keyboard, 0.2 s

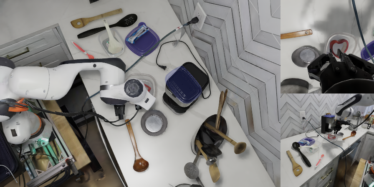R -13 1274 384, 3 98 20, -15 -20 97, 26. Camera 1366, 0 95 30, 100 0 0

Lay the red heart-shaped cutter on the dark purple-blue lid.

> a5 f2 w23 k3 q5 x1
